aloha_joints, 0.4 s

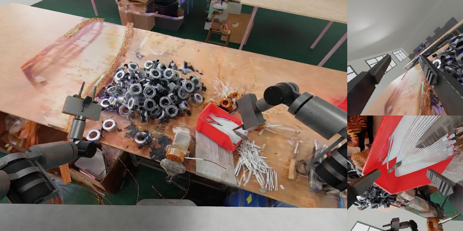R joints 154 -74 22 50 74 -64 -72, 559 -322 145, 19 33 -92, -96 -12 -24, 78. L joints -116 -95 133 -14 -40 -74 57, 662 381 251, 93 -8 36, 19 -72 -66, 46. Torso joints 10. Base. Camera 80 -2 809, 60 -3 -80, 1 -100 4
[-2.027, -1.651, 2.325, -0.237, -0.704, -1.296, 0.987, 0.58, 2.680, -1.298, 0.380, 0.869, 1.289, -1.123, -1.254, 1.00, 0.010, 0.000, 0.000, 0.000]

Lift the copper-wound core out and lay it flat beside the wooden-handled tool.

[-2.028, -1.651, 2.325, -0.237, -0.704, -1.296, 0.987, 0.57, 2.732, -1.388, 0.478, 0.538, 1.481, -1.208, -1.768, 1.00, 0.010, 0.000, 0.000, 0.000]
